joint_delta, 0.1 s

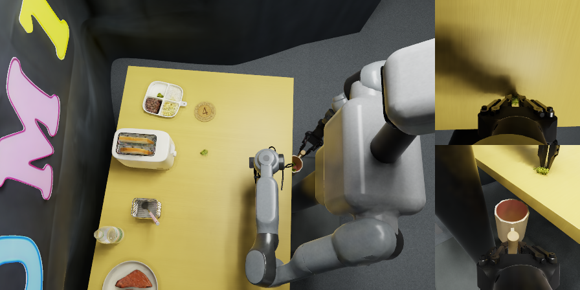R joints 51 -67 -145 102 -14 19 -29, 38 -169 -84, 40 58 -71, 82 -57 0, 22. L joints 14 -69 64 -104 -146 -1 -72, 192 -95 12, -15 -23 -96, 13 -97 21, 15. Camera 391 251 1391, 3 -28 -96, -100 -9 0

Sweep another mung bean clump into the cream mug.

R500500500500500500500478 L521492512480503474496501
